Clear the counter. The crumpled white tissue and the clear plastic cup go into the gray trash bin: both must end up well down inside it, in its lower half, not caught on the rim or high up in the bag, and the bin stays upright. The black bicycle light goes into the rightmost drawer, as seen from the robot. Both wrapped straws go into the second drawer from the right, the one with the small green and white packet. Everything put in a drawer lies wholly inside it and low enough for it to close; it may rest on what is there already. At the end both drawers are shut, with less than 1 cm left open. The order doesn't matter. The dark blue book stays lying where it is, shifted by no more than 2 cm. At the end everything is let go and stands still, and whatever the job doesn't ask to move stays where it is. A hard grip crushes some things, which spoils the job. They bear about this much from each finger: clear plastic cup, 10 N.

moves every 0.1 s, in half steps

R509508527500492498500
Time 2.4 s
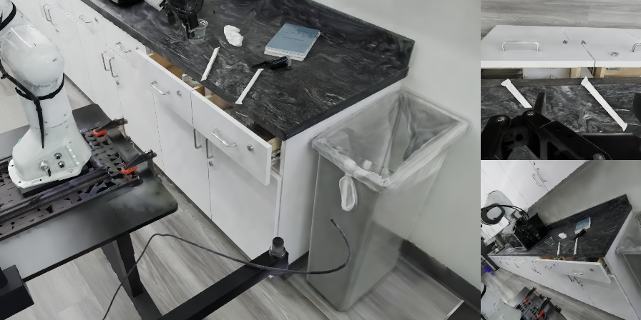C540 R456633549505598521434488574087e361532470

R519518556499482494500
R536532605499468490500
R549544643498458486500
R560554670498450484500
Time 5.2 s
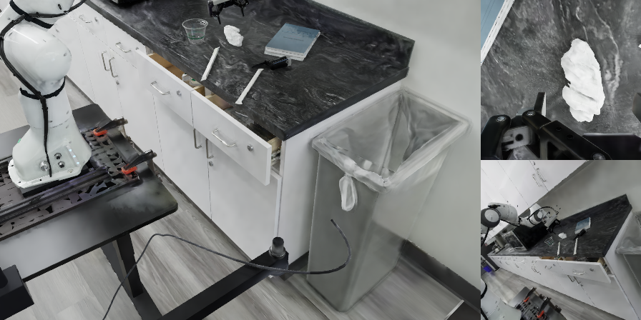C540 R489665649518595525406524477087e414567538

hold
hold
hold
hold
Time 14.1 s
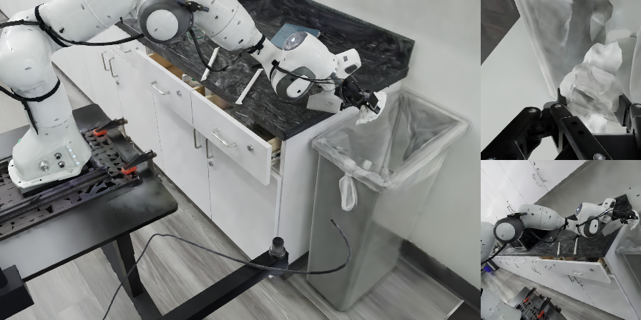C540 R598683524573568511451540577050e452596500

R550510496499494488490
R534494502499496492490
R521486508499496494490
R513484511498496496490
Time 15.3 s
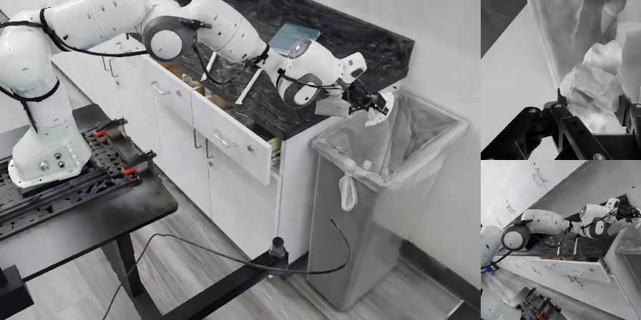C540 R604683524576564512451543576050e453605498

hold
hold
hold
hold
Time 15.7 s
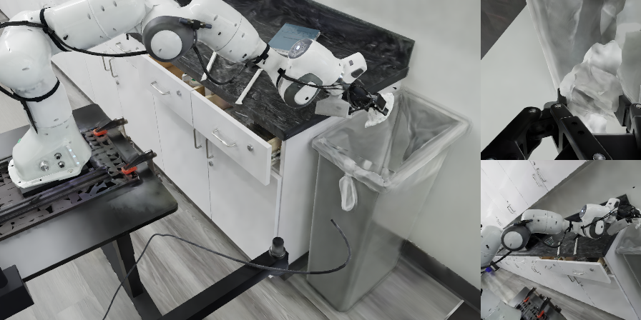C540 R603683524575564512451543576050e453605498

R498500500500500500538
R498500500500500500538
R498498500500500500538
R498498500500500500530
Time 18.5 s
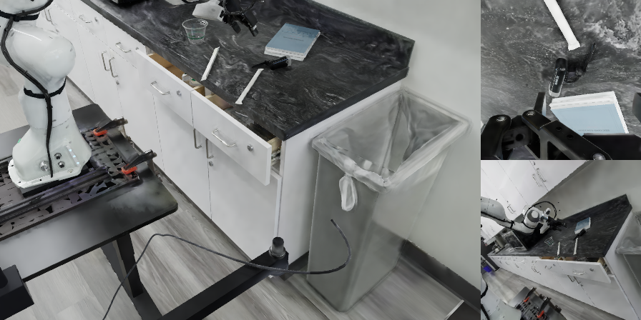C540 R502656600547587515436522574087e400544521

R362478594
R364478594
R364480596502506502500
R368480598504508504500
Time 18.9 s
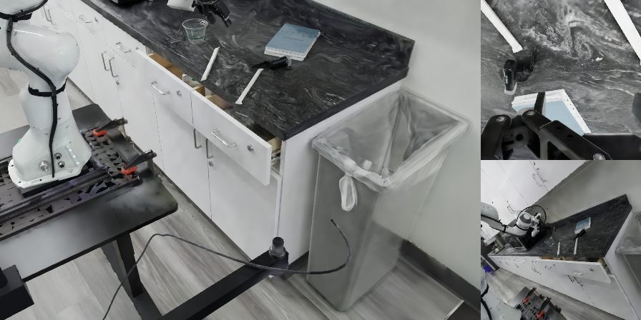C540 R480655616546587515437521575087e391543524

R376484597514524513500
R384488598522540520500
R409498581530556531468
R429508567535566538468
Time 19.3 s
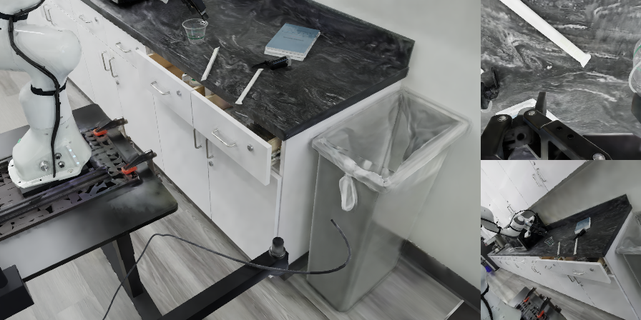C540 R462653629541590516452507587078e386543526

R450516556535572540470
R462524551533574543485
R464526550531576545500
R462528553529576545500
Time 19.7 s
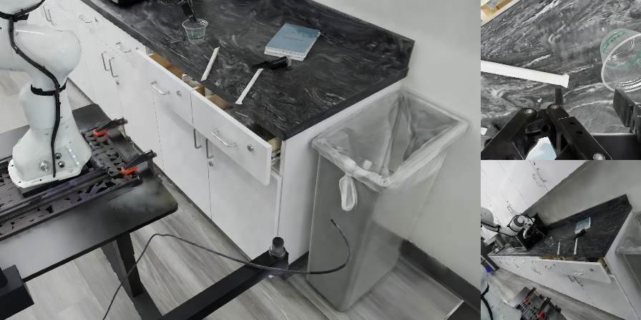C540 R454655634528594518488485598055e386545528

R464524550525574545500
R466522550521572544500
R473518545516560538500
R479516541514548531500
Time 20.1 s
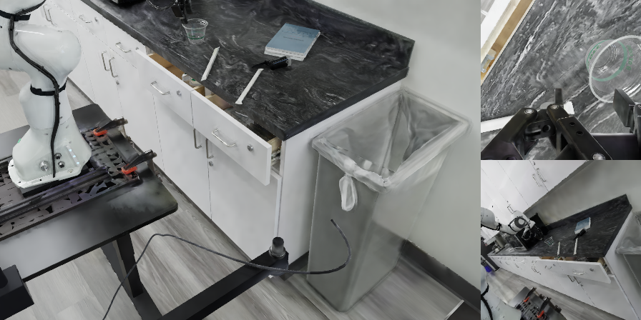C540 R449658638516597519526477594055e386547531

R486514534511534523500
R489512529508526519500
R493508525506516513500
R497506523505510509500
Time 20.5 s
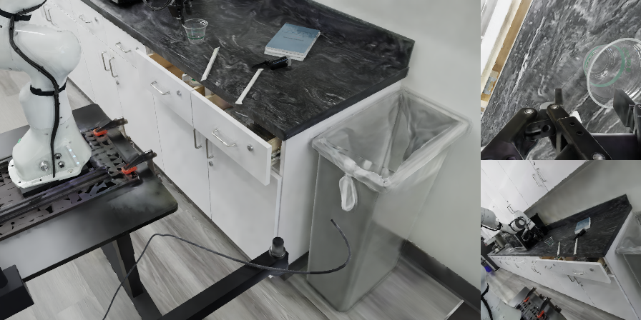C540 R447659640513597520538477589055e387548532

R498504520505504507500
R498504520505504507500
R498504520505502507500
R498504520505502507500
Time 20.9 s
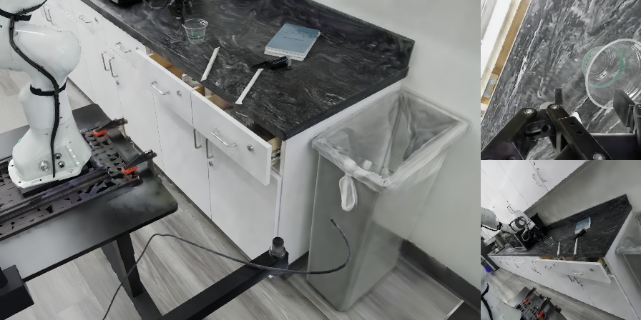C540 R447659640512597521540476588055e387548533

R500504516505500506500
R501504512
R503504506
hold
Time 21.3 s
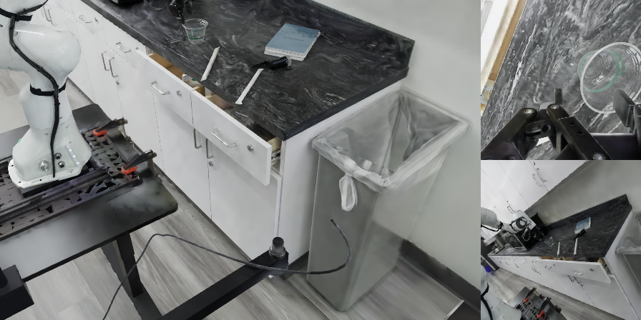C540 R447660642510597522541476588055e387549534

hold
hold
R498496498
hold
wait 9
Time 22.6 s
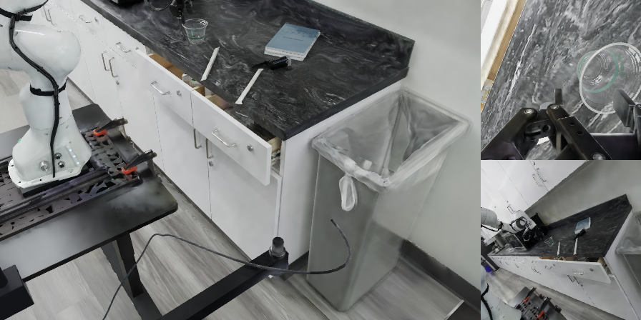C540 R447660643510597522541476588055e388549534

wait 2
R498502496
R498502496
R498502496
R500520502
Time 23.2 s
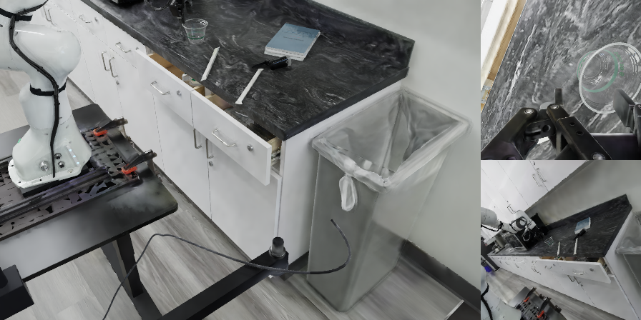C540 R447660642510597522541476588055e388549534

R503538506
R506554513
R512568521
R517576526
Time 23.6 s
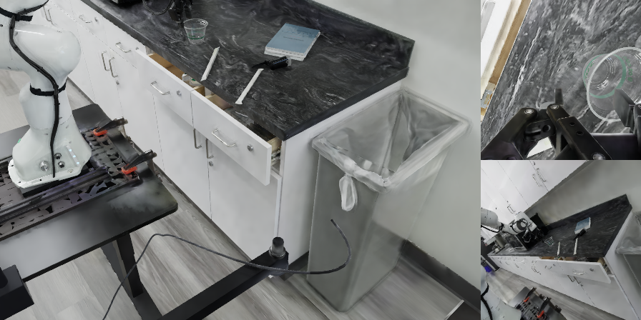C540 R446665642509597522541476588055e388551535

R522580530
R522578534
R522574538
R522562538
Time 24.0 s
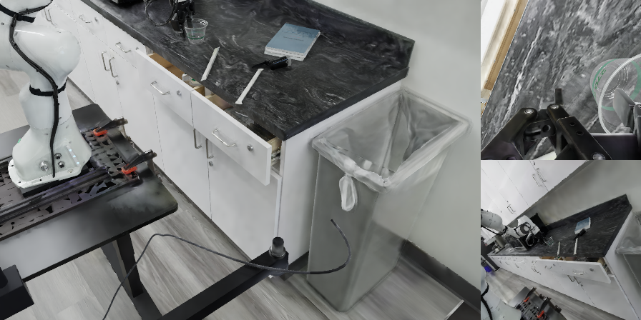C540 R447674643509597521541477588055e389555540

R522552536
R520540532
R517532528
R515524526502500498460
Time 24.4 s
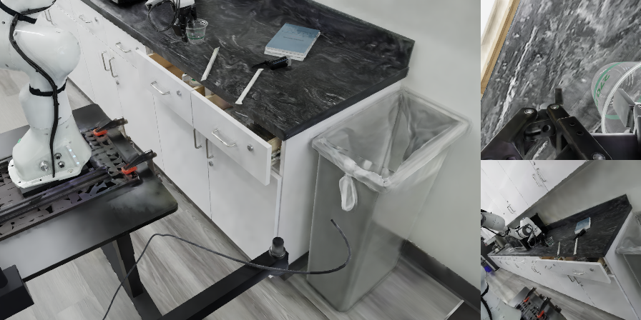C540 R448679645510597521541477588054e391558543

R515518524502500498460
R513514523502500500460
R512514521502500500468
R512514521502500500482
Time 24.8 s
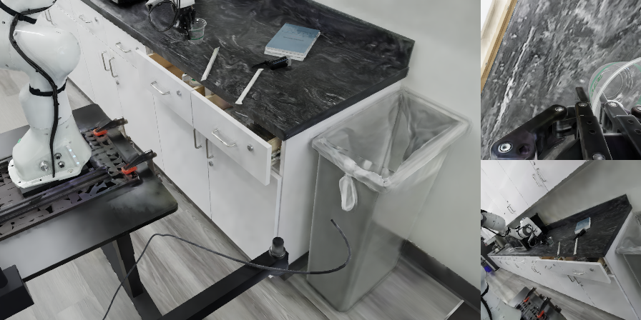C540 R448679646510597522541476588010e391559543

R512514519502500500494
R510518513
R507516509
R504516504
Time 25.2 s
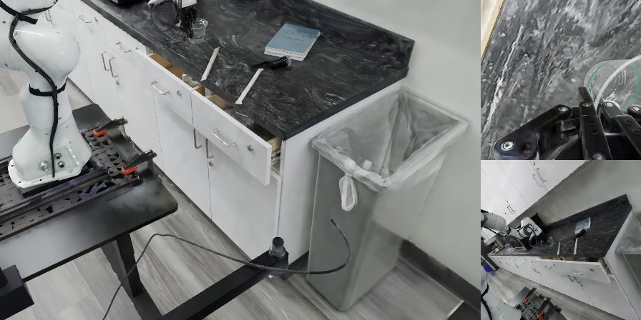C540 R449679648510597523541475588007e391560544

R500516502
R500516500
R500516498
R500516498
R503484494
R507454489
R518404478498502500500
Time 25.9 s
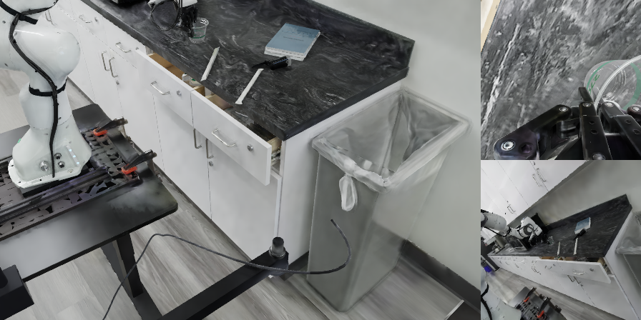C540 R450678648510597523541474588007e392559543

R528356463
R556342429496510496500
R581348400495516494500
R608396371495522491500
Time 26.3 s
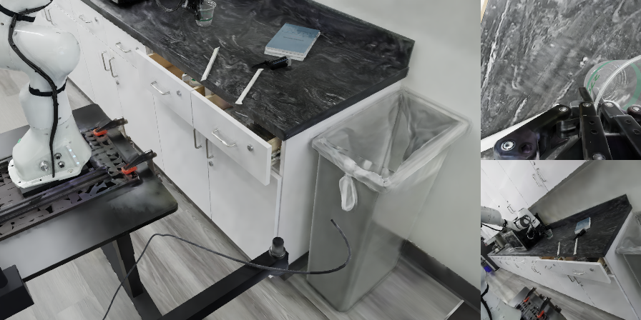C540 R460658644512596525545473585007e392553536

R622446353495528489500
R627484344494532487500
R630500348496534486500
R628500356500534486500
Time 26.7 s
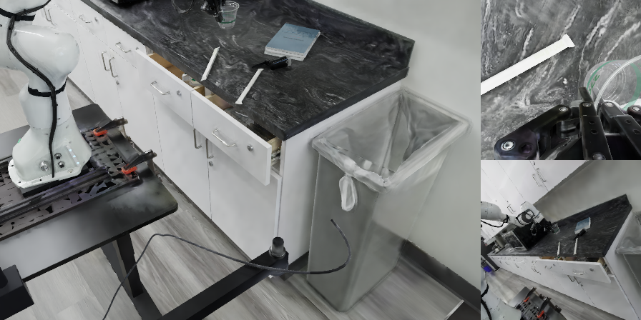C540 R482655624520596522555471578007e395548530

R625496361500534486500
R625490363502534486500
R623488365504534485500
R624488367506534485500
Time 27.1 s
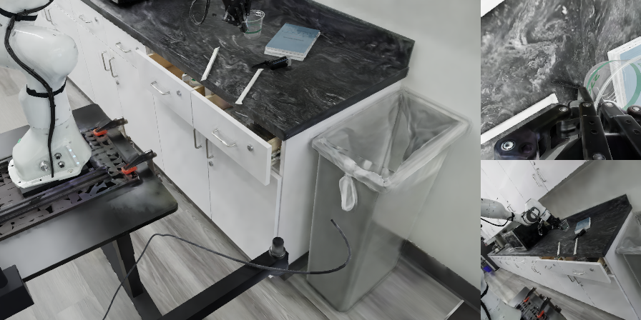C540 R503655605530593520564465568007e400548527

R624490369506534485500
R626492373509534487500
R629496377509534487500
R631500380511534487500
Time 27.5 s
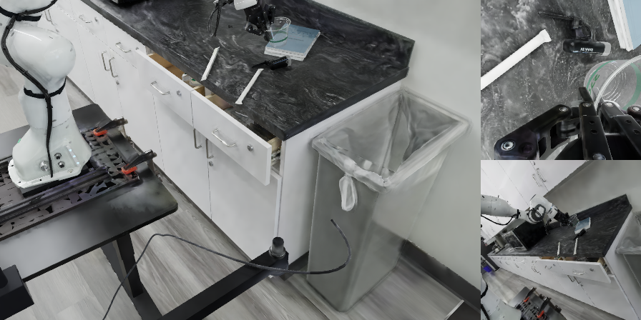C540 R523654586539590518572458555007e406549523

R638502384511534487500
R642500387511532487500
R644498391512530484500
R647500395512528484500
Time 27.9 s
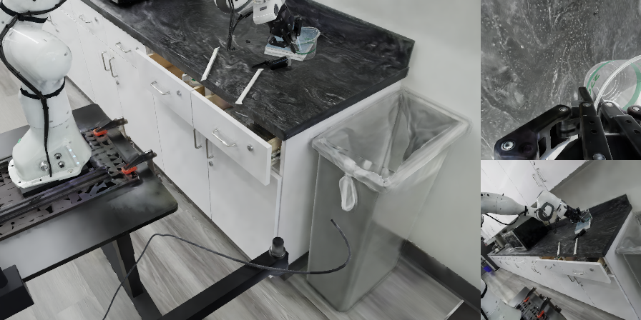C540 R544655566547587515577451540007e415553521

R647502397512526484500
R647514399512526484500
R648526402514524484500
R645550409512522483500
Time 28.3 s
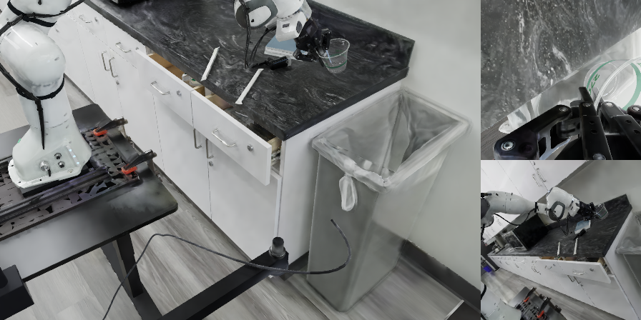C540 R564658548555582514578444526007e427561518

R641570413512518481500
R634596422510516481500
R627612431508512481500
R620618442506510481500
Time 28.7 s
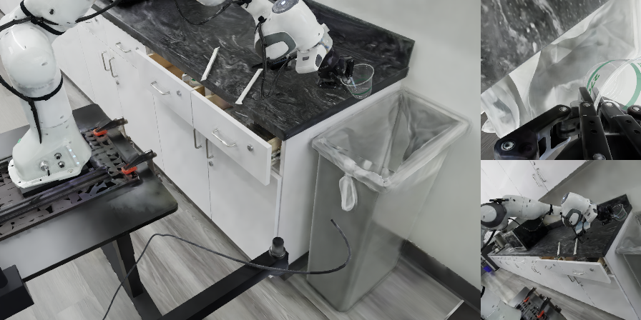C540 R582673533562578512576437516007e441577512

R615616451506508481500
R599592465504506481500
R584568478504504483500
R564538493504502485500
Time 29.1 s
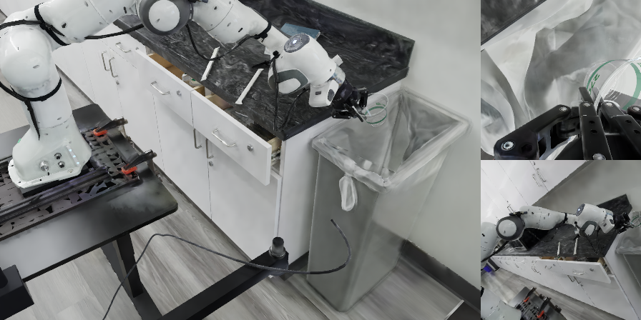C540 R593690524566574510573433512007e450597508

R551516504503500488500
R536494514503498490500
R524484517503498492500
R516480518501498494500
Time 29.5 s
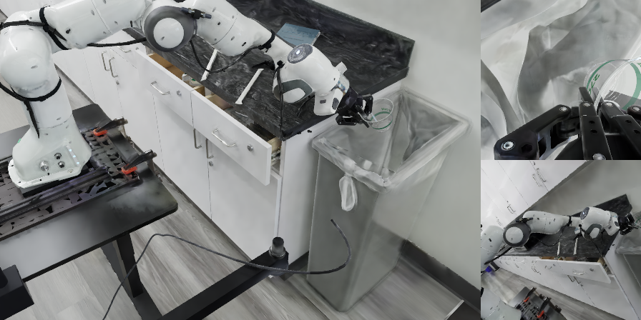C540 R597693523568572511571431511007e452605506

R510480515
R508482513
R505486511
R505488511
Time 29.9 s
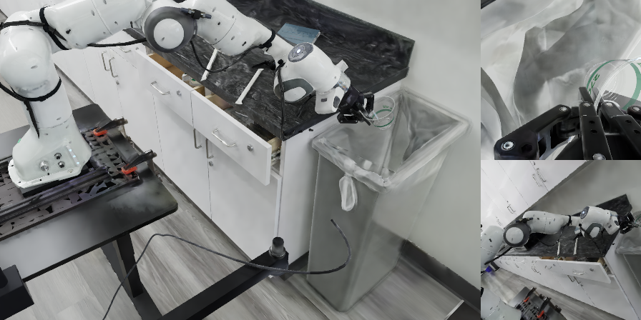C540 R598692524569571511570430511007e452606506

R503492510
R501496506
R498500504
hold
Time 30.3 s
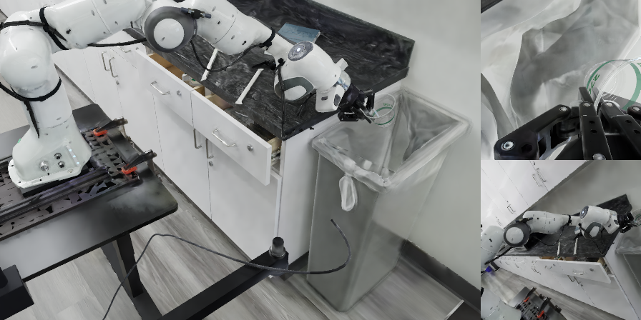C540 R599691525570571512570429512007e452606506

hold
hold
hold
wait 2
R500500496500502500540
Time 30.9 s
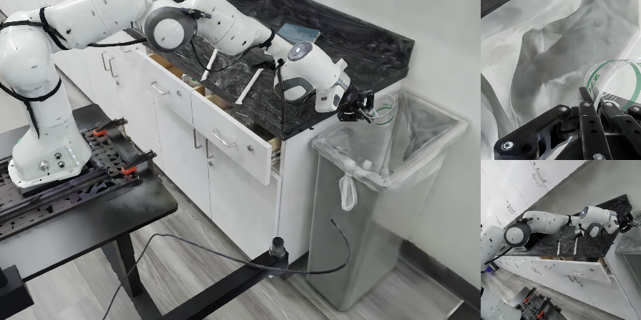C540 R599691526570571512570429512007e451606506

R500500496500502500540
R500500498500502502540
R498500500500500502540
R498500502500500502533
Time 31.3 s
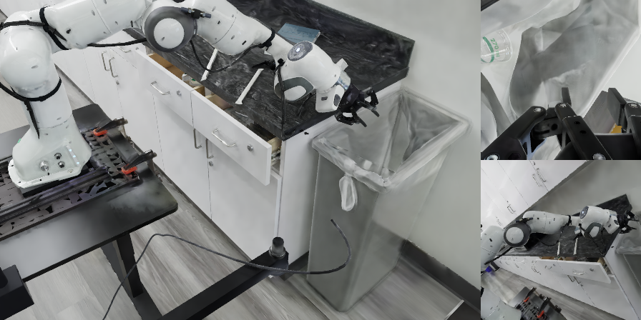C540 R599691525570570511569429512048e451606507

R498502502502500502522
R498502500502500502510
hold
hold
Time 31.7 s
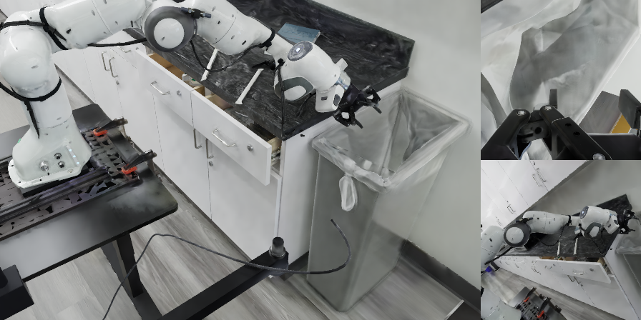C540 R599691525570570511569429512064e451606507

hold
hold
hold
hold
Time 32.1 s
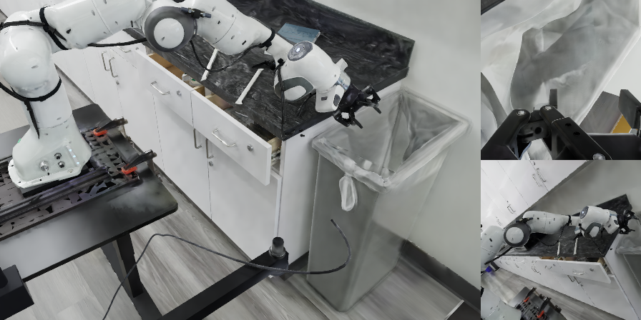C540 R599691525570571511570429512064e451606507

hold
hold
hold
hold
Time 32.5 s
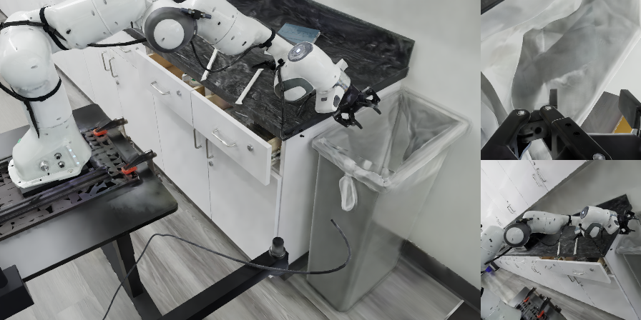C540 R599691525570571512570429511064e452605506

hold
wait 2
R478476499501494506500
R453456495501490512500
R412424490504482522500
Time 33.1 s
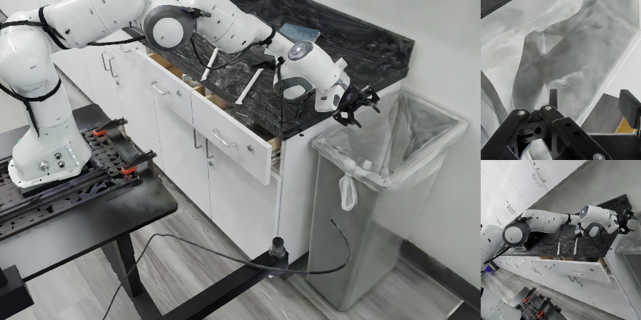C540 R597690525568572514571430512064e451601504

R375400484508476531500
R337394482510470535500
R309396482512464537500
R286422480512462533500
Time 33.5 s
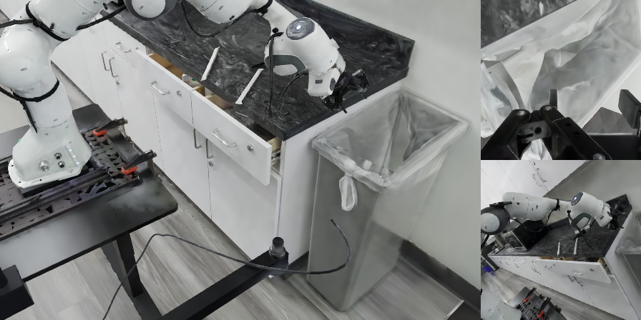C540 R581675524554579528578440519064e445576494

R276448479509460529500
R274480478509460523465
R278504477508462519465
R284518478510464515467
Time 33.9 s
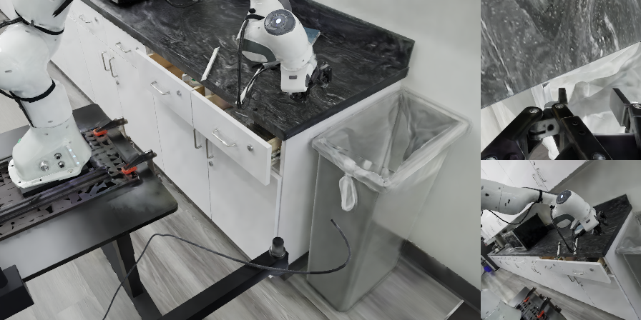C540 R551670523537582543579447532041e432556482

R292522478509464511482
R298520477511464509500
R302516476511466507500
R306516476513468505500
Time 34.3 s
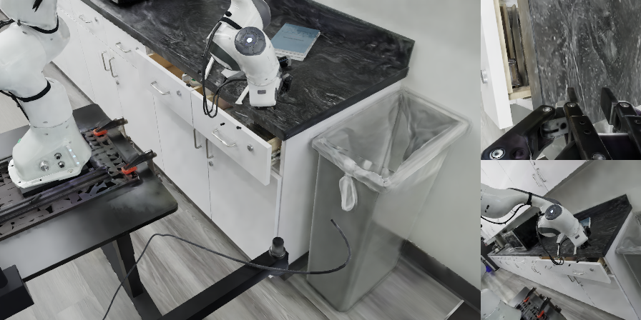C540 R522675522523580555573448544030e422547474

R308518478514468502500
R321542488512472501500
R335566497512476501500
R371602515508484501500
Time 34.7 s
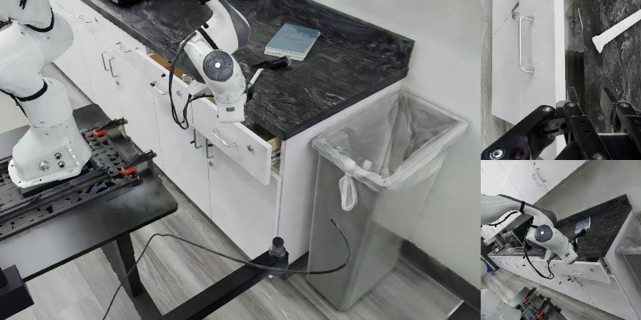C540 R496682522513576564566445552030e416543472

R403630529506490501500
R442648539
R467664542
R486650538
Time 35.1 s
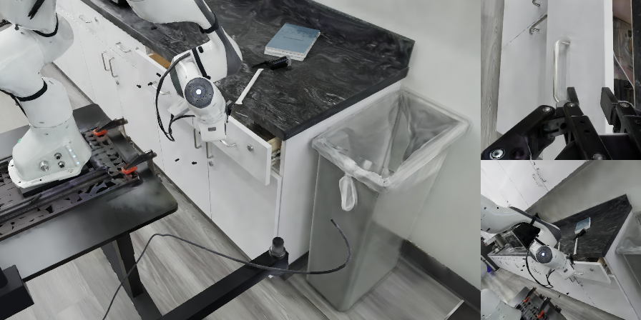C540 R483700527510574567563443553030e425551468

R500630532
R511596523
R516570512496506500500
R517542504494506501500
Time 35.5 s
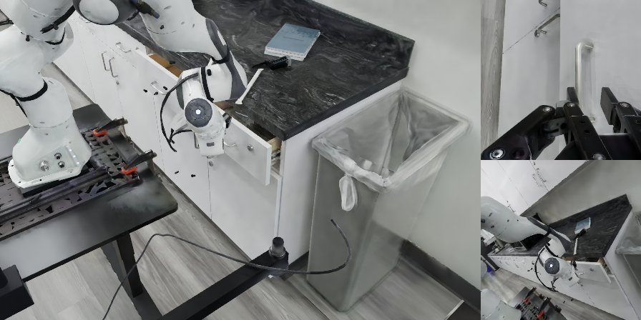C540 R481713532510573568563443552030e436563464

R516526498494504499500
R513516494494504501500
R511514493494504501500
R509514493494504501500
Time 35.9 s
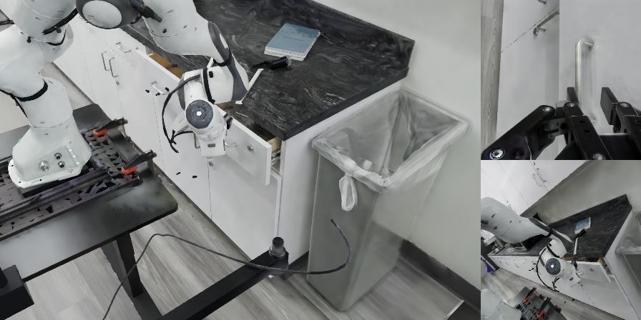C540 R482714532510573568563442552030e437564464

R507514493494504501500
R505514493494502501500
R504512496
R502510498
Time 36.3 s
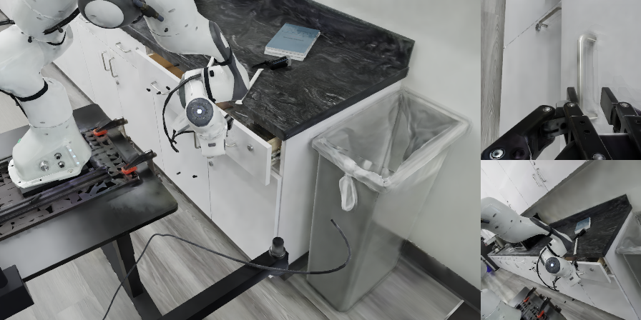C540 R483715531511574566564444553030e437564464

R502508498
R502506498
hold
hold
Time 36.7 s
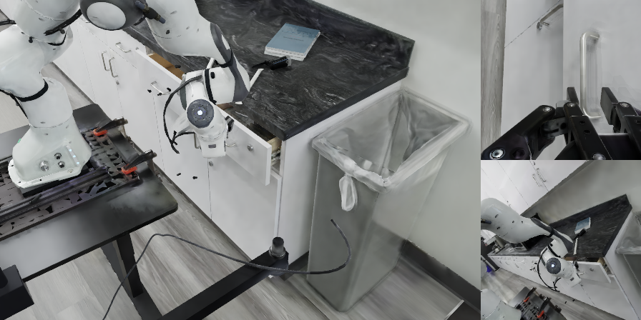C540 R483716531511575566564444553030e438565465

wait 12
R499506508
R500516516
R501526522
R501534528
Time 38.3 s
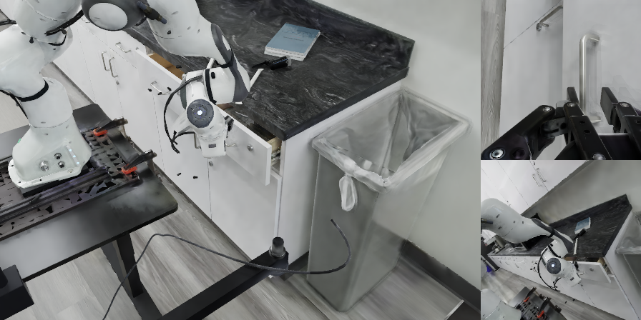C540 R483717533511574566563444553030e439566465

R503540526
R505540524
R506532515
R507522507
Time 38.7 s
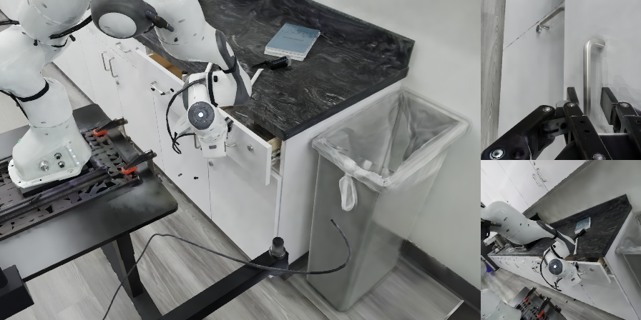C540 R482720536510574566563444553030e441570466

R506516501
R506510497
R506508497
R504508498
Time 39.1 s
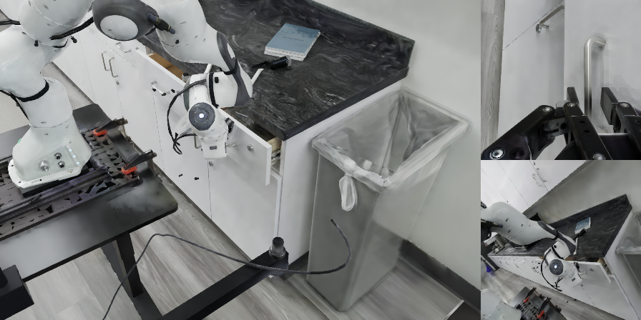C540 R483721536511574566564444553030e442571466

R502508500
R502508500
R500506502
hold
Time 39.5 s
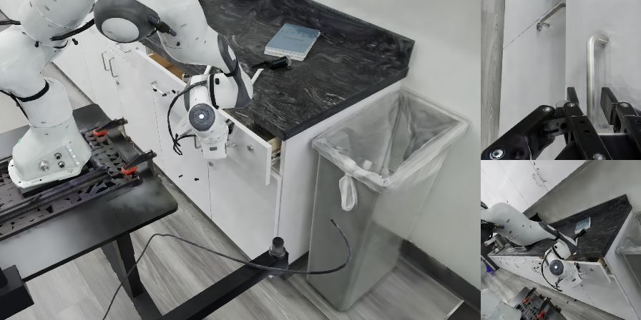C540 R483722536511575566564444553030e442572466

hold
hold
hold
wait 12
R500496498500500500470
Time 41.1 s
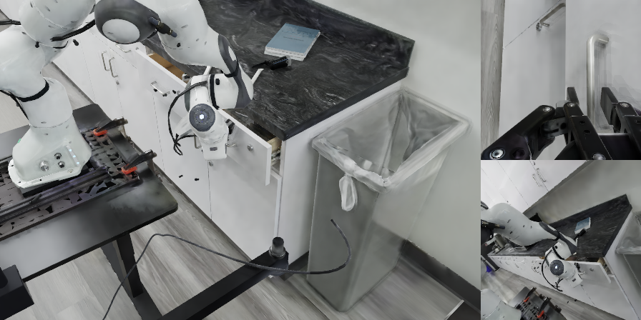C540 R483722536511575566564444553029e443572466

R500496498500500500470
R500496498500500500472
R500496498500500500486
R498498496500500500491
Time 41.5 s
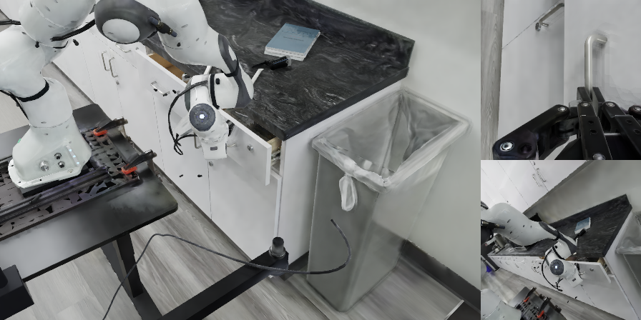C540 R483722537511574566564444553009e442572466

R498498496500500500491
R473498477498500502491
R449498458
R416500431496500504491
R387500406495500507491
R367500391495500509491
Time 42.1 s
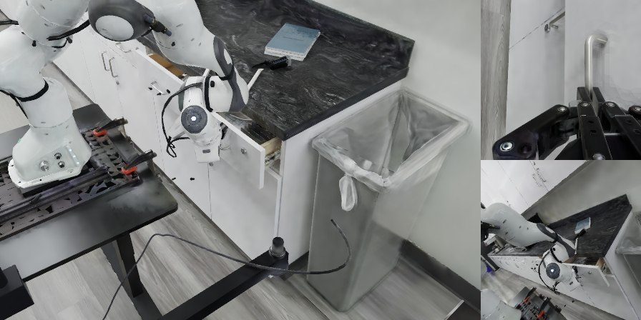C540 R476722531511575565564445553009e440570463

R358502383495500509491
R371502396495500509491
R389502410495500509491
R418502433497502506491
